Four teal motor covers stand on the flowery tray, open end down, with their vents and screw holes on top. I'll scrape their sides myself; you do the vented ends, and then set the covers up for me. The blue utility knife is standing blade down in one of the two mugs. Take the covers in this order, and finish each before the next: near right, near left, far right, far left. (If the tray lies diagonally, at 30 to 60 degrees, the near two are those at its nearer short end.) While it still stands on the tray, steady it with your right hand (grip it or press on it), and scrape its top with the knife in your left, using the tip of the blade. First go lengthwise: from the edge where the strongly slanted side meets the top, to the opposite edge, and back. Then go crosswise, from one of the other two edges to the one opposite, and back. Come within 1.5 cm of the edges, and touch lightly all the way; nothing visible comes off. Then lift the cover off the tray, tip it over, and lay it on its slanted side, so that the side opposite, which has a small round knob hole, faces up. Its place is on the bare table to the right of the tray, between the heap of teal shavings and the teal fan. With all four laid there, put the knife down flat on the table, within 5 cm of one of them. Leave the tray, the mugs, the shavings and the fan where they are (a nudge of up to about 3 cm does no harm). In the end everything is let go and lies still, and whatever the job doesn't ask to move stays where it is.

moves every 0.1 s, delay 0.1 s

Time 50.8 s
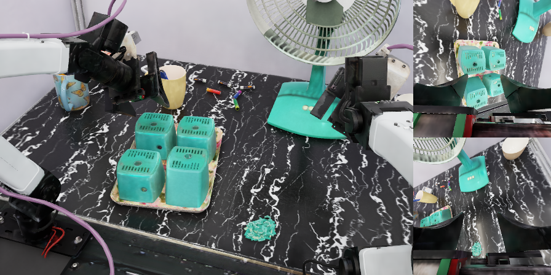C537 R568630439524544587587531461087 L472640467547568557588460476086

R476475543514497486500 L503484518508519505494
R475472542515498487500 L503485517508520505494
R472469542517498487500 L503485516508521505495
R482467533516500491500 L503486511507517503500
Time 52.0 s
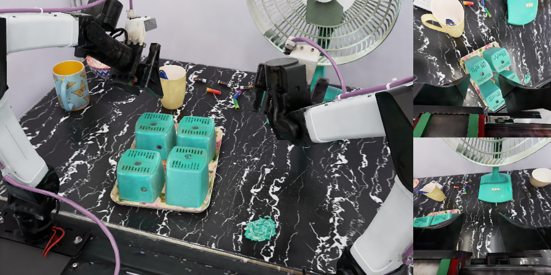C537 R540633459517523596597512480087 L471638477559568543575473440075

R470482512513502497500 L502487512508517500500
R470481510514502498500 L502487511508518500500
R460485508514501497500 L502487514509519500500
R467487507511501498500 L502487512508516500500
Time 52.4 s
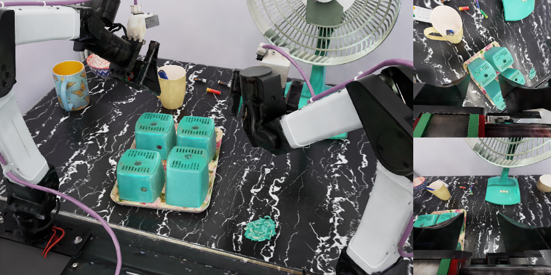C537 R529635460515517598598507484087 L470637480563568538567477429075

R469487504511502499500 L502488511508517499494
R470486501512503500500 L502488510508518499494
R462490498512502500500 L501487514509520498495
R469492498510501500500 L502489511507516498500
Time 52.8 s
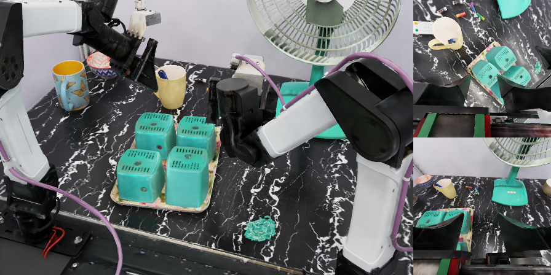C537 R516638459512510599599503488087 L470636485568566532556483419070

R472493496509502500500 L502489511509519497500
R473492494510503501500 L502488513511522497500
R477490495509503502500 L502487512510519496500
R483491497507502502500 L502488514511521495493
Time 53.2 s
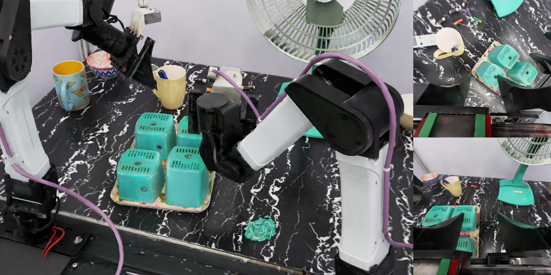C537 R509641457511506599599502489087 L469636488572564527545488411070

R496486501505503503500 L503489512512523495493
R500483504505504504500 L504488517514526493492
R500485504504503503500 L503490519516527492500
R500486504504503503500 L504491518517527490494
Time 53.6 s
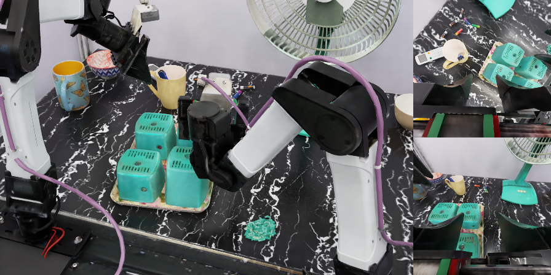C537 R507640456511504599599503489087 L468636495578560518525498403060

R500488503503502503500 L505492516517527489500
R500493501 L507491516519526488494
R500497500 L507491516520525487500
L508493516520524486494
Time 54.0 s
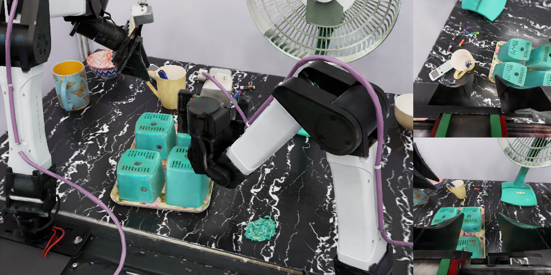C537 R507638457513502599599505487087 L468638501584553510506510401055

L508494516520522485500
L507492511515517487500
L507492508514515488500
L507490506513513488500
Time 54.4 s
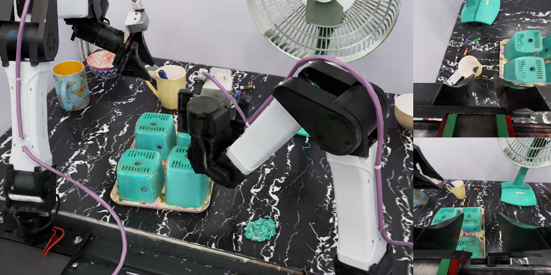C537 R507637457513502599599505487087 L470640506589545503490527404051

L506490508512511488500
L505493506510509489500
L504493506508508490493
L504492506508507490493
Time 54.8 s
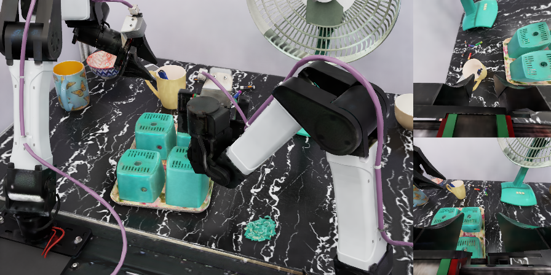C537 R507637457513502599599505487087 L470642508591541501484536408050

L504491507508507490495
L503492505507506490500
L503491503504505491500
L502489500502503492500
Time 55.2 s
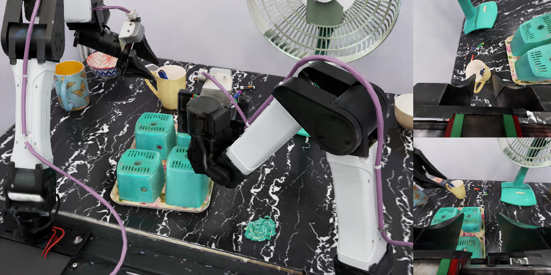C537 R507638457513502599599505487087 L471643510593538499481543412045

L502487499500502493500
L501487499500502494500
L501487499499501494500
L501489499499501495500
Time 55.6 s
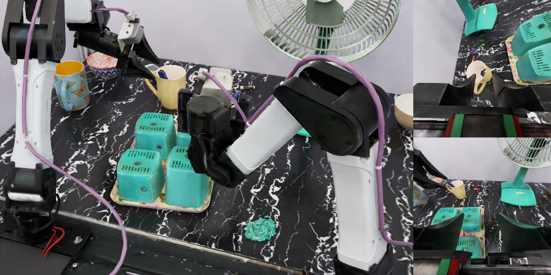C537 R507637457513502599599505487087 L471641511593535498481546413045

L501495498498501496500
L501498498
hold
hold
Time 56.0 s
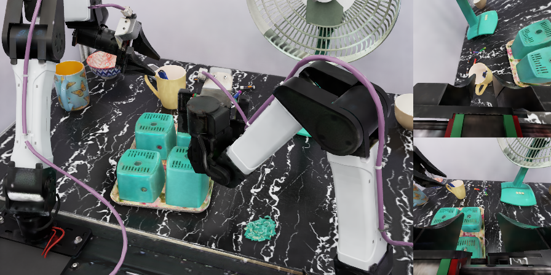C537 R507637457513502599599505487087 L472639510595532497482545413045

hold
hold
hold
L504506503501500507500
L508511505502501511500
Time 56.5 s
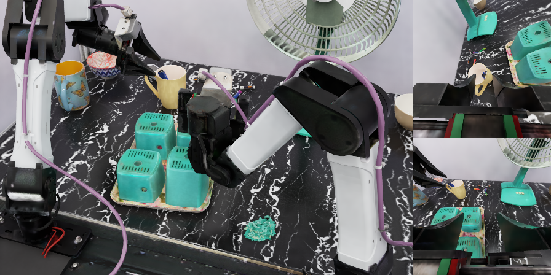C537 R507637457513502599599505487087 L472639510595532497482545412045

L510515506502501515500
L509517504501501515500
L509519500499501515500
L507518500499500514500
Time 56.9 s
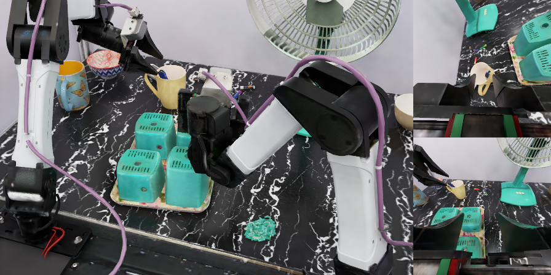C537 R507637457513502599599505487087 L474641513592540496476546415045

L505517501499500514500
L505516501499500514500
L506515502499500514500
L505514500499499512500
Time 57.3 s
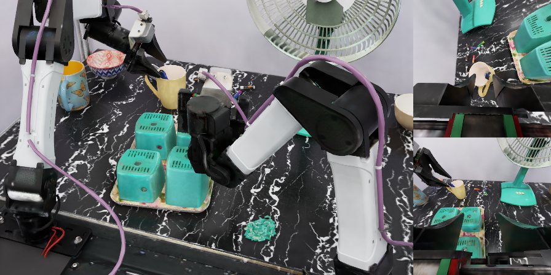C537 R507637457513502599599505487087 L476644514588547496472545415045

L503512499498499510500
L501510498498498508500
L500508499498498506500
L500508499498499506500
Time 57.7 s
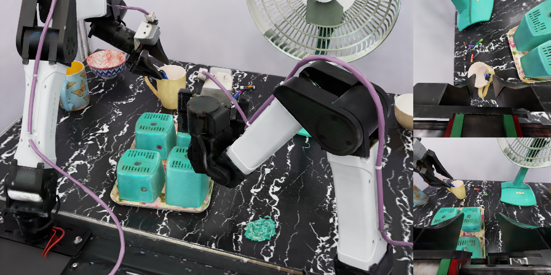C537 R507637457513502599599505487087 L476645514586551495470543415045

L501507499499499505500
L501506499499499504500
L501504499499499503500
L500502499
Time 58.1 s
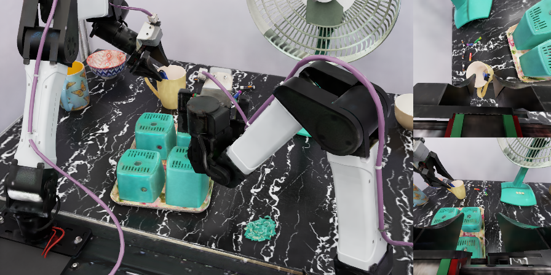C537 R507637457513502599599505487087 L477647513584555495468541414045

hold
hold
L500500499500501499460
L500500499500501499460
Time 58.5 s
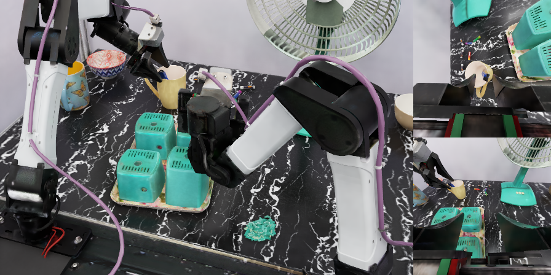C537 R507637457513502599599505487087 L476647513583555495469540414034

L500500499500501499467
L500500499500500500489
L500500499500500500489
L500500499500500500489
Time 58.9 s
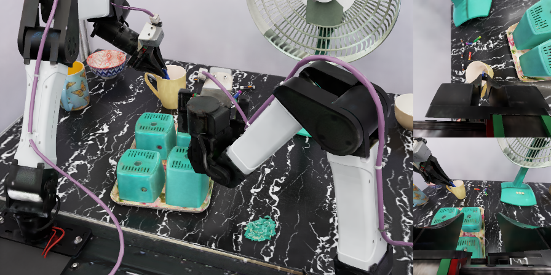C537 R507637457513502599599505487087 L477647514583555495469540414012

L499493498501500499490
L499485497
L497467494503500498490
L496449491504500498490
L495430489506501497490
L496413489509501496490
L497426491509501496490
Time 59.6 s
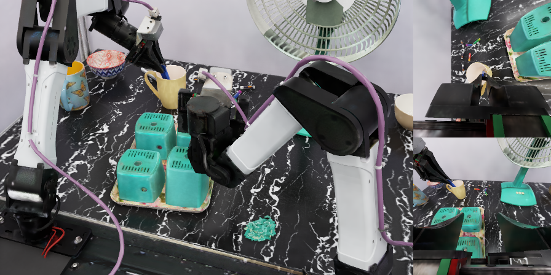C537 R507637457513502599599505487087 L476637512583555495468541414012

L496432488507501496490
L495440487505501496490
L496453491505501496490
L496466493504500496490
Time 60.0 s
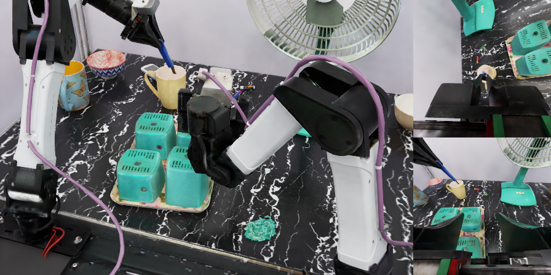C537 R507637457513502599599505487087 L476621510584554498468546417012

L497482494502500497490
L497484496502500496490
L497483497503500496490
L497483497503500496490
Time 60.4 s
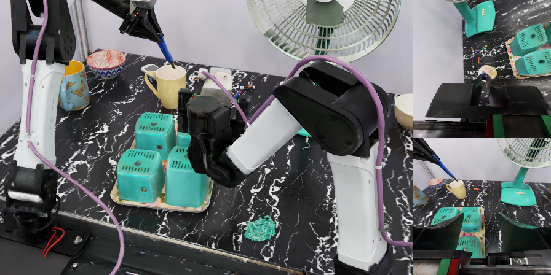C537 R507637457513502599599505487087 L476620510584554498468545417012

L498484497503500497490
L500485497503501497490
L502490497502501498490
L502496499
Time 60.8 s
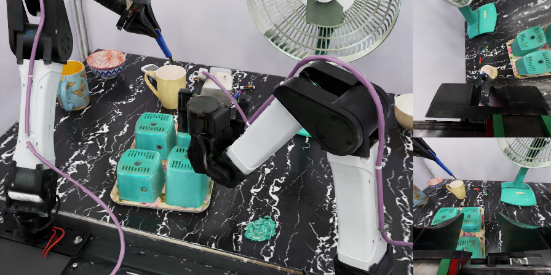C537 R507637457513502599599505487087 L475616509585552499470548418012

hold
L501501502
L501501502
L500501502
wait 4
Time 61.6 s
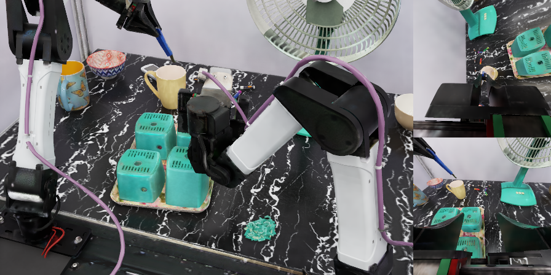C537 R507637457513502599599505487087 L475616509586552499470548418012

L500502501
L500503501
L500503501
L500503500
L500503500
L500503501
L500503500
R498498500501500500461 L504499494495498499490
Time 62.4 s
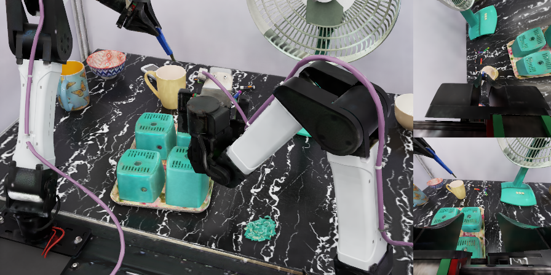C537 R507637457513502599599505487087 L475616509586552499470549418012

R496495499502499501461 L508495487491497497490
R496495499501499501471 L516492477484495498490
R497496500 L523489469479494498490
R498496500 L532483461477494500490
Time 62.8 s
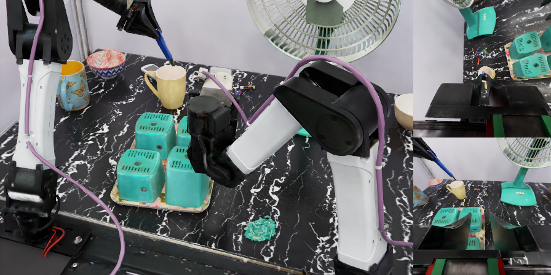C537 R507637457513502599599505487048 L477617506586552497473539412012

R498497500 L536482456476494501490
R499498500 L526485466482494501490
R499498500 L523489468481493504490
R499498500 L522492469481492506490
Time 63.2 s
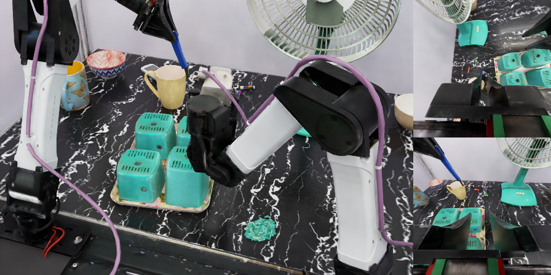C537 R507637457513501599599506487048 L488613495585551489474522406012

R499498500 L518494475484493506490
L521494471484493508490
L523493468485493510490
L518492473487493510490
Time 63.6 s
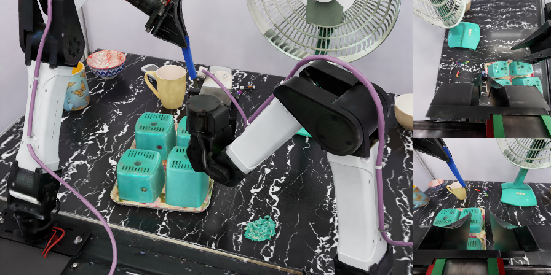C537 R507636457513501599599506487048 L494614488583553482477503403012

L520492469488493511490
L520495468487492513490
L518499471488492513490
L519500468490493514490
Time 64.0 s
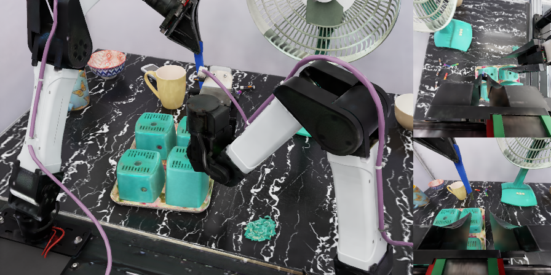C537 R507636457513501599599506487048 L502613478578558477480489403012

L518503470492493513490
L515506474493493513490
L510505476495493511490
L505504480498494509490
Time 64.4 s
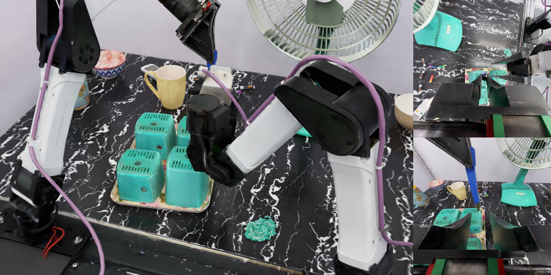C537 R507636457513501599599506487048 L509614469572563473483479404012

L501502484500494507490
L500498487502495504490
L500494493504496502490
L499494494504496501490
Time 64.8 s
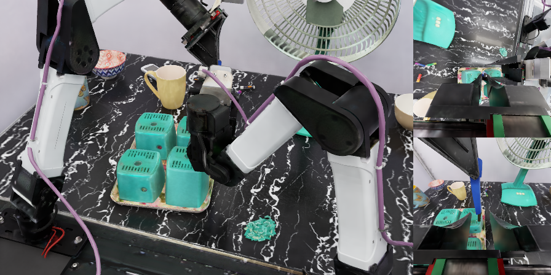C537 R507636457513501599599506487048 L510616463569567472486474404012

L499496495504497501490
L498497493503497501490
L498496492504497500490
L498496492504497500490
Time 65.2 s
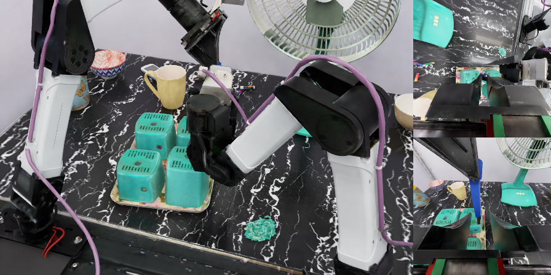C537 R507636457513501599599506487048 L509616461569567472487474404012

L499495494504497500490
L500494498504497500490
L501496501504498500490
L500498501504498500490
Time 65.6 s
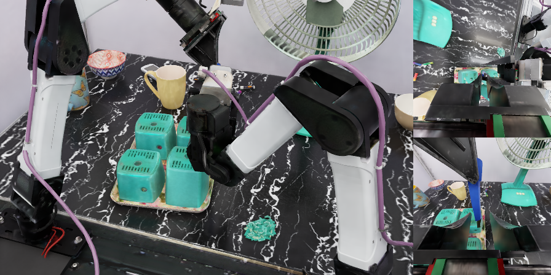C537 R507636457513501599599506487048 L509616459569567473487474404012

L500498501504498500490
L500498501504498500490
L500497501503498500490
L500496501
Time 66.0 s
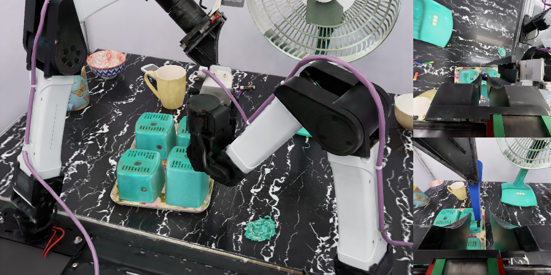C537 R507636457513501599599506487048 L509616459569568475488477404012

L500498501
hold
L500502500
hold
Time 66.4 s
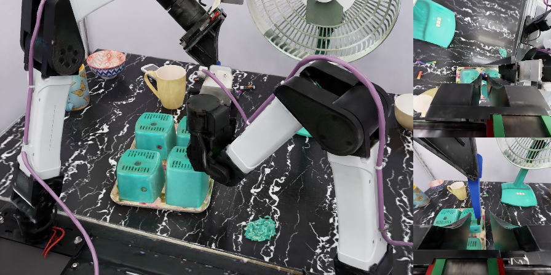C537 R507636457513501599599506487048 L509615460570568477489478403012

hold
hold
R500500500500500500460
R500500500500500500460
R500500500500500500463
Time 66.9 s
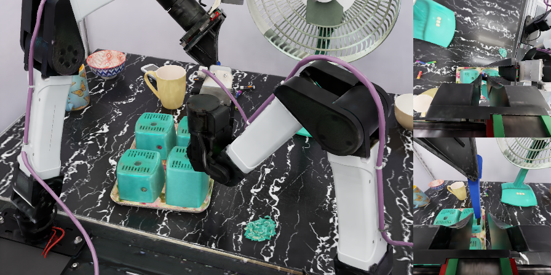C537 R506636457511501599599506489015 L509615460570568477489478403012

R503501500500501500486
R503501500500501500486
R503501500500501500486
R503501500
R503501500
R502501500 L499501500500500501516
R502501500 L499501500499500501516
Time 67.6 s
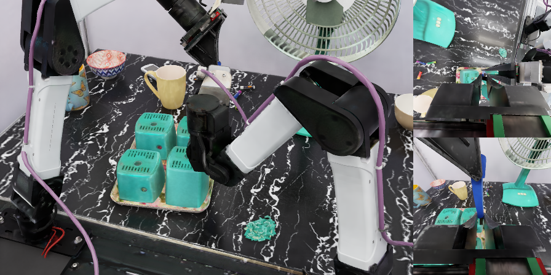C537 R506636457511501599599506489015 L509615460570568477489478403012

R502501500 L499501500499500501515
R502501500
R502501500
L502500502
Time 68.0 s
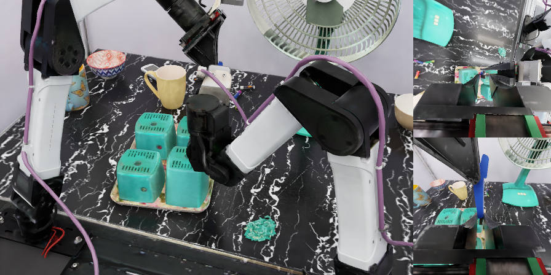C537 R506636457512501599599506488015 L509615459569568476489477403026

L502500502
L504506500500499493500
L506514498499498487500
L507519496498497481500
L511510496500496475500
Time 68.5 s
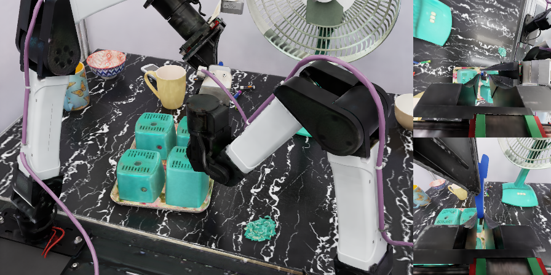C537 R506636457512501599599506488015 L508624456570566473490472404026

L515497501502495471500
L516492503503496472500
L516490503503497475500
L513488504503499480500
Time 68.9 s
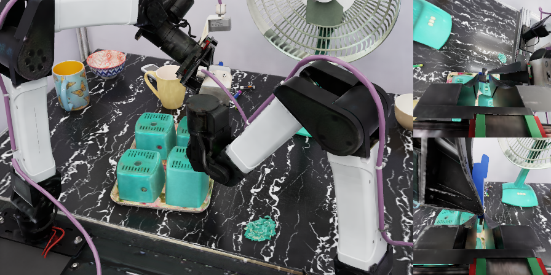C537 R506636457512501599599506488015 L510628455583552477490474404026

L510489503502499483500
L507489502502499484500
L504493499501499485500
L503494498500499486500
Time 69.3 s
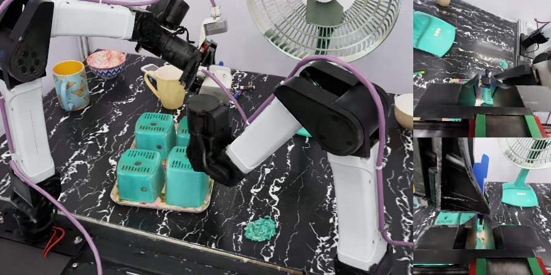C537 R506636457512501599599506488015 L512630455588542479489476404026

L503494498500499486500
L502493498500499489500
L501493498500500492500
L499492498500500494500
